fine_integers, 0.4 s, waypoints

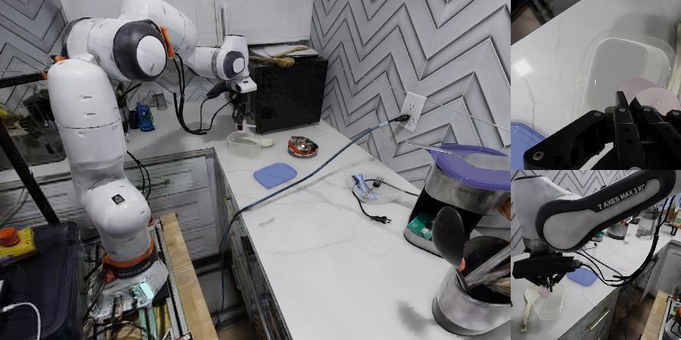R 481 343 124, 0 1 -100, 61 79 0, 6. Camera 114 -558 577, 36 74 -57, 90 -44 -1
48058,34311,12353,-10162,-29682,-73,560

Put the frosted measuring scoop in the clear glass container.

48032,34752,9116,-10249,-29656,-79,34
